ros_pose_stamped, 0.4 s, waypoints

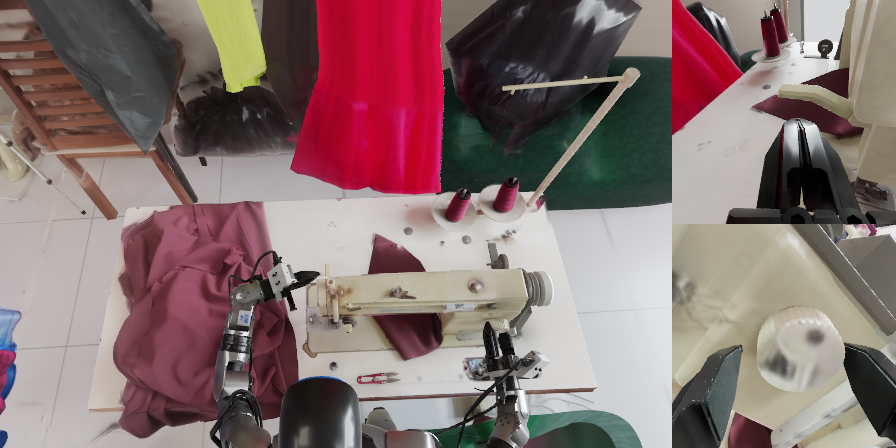R 240 -375 116, 100 1 0, 0 -69 -72, 65. L 378 28 135, 33 -93 -17, -94 -32 -9, 0. Camera 19 -19 1122, 44 -1 -90, -4 -100 -1
right_pose: {position: {x: 0.2403, y: -0.3747, z: 0.1165}, orientation: {x: -0.652, y: 0.277, z: -0.647, w: 0.281}}
right_gripper: {position: 0.0649}
left_pose: {position: {x: 0.3778, y: 0.0283, z: 0.1347}, orientation: {x: 0.603, y: -0.470, z: 0.544, w: 0.345}}
left_gripper: {position: 0.0000}

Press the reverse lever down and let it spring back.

right_pose: {position: {x: 0.2128, y: -0.3703, z: 0.1158}, orientation: {x: -0.659, y: 0.281, z: -0.641, w: 0.274}}
right_gripper: {position: 0.0660}
left_pose: {position: {x: 0.3778, y: 0.0283, z: 0.1349}, orientation: {x: 0.603, y: -0.469, z: 0.544, w: 0.345}}
